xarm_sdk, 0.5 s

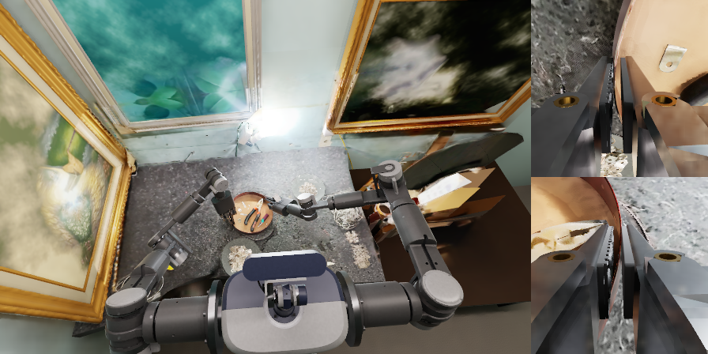R 574 -3 51, 60 47 -64, 61 -79 -1, 5. L 466 181 53, -20 -13 -97, 48 -88 2, 4. Camera -100 41 1290, 55 -3 -84, -7 -100 -1
right.set_servo_cartesian([573.9, -2.7, 50.6, -179.1, -49.9, 37.0])
right.set_gripper_position(57)
left.set_servo_cartesian([466.2, 180.6, 52.6, 179.0, 13.6, 28.7])
left.set_gripper_position(50)

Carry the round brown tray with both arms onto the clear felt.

right.set_servo_cartesian([579.5, 28.0, 51.4, -179.2, -50.2, 37.3])
right.set_gripper_position(0)
left.set_servo_cartesian([472.3, 211.2, 52.7, 179.0, 13.5, 29.1])
left.set_gripper_position(0)
